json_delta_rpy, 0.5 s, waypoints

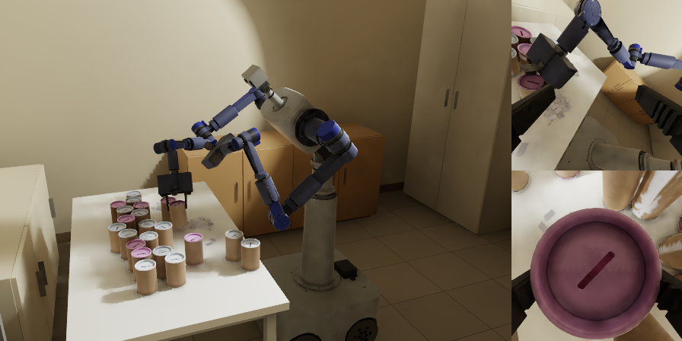R 709 51 114, 5 49 -87, 95 -29 -11, 70. L 567 114 359, 15 -90 -42, -73 -39 57, 81. Base. Camera 992 1878 949, -32 -88 -34, -94 34 0

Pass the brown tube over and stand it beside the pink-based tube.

{"right": {"position": {"x": 22.3, "y": -16.4, "z": -5.2}, "rotation": {"roll": -5.3, "pitch": -4.8, "yaw": 2.2}, "grip": 0.70}, "left": {"position": {"x": 0.1, "y": -0.2, "z": -0.1}, "grip": 1.00}, "base": {"forward": -0.1, "left": 0.0, "turn_left": 0.0}}
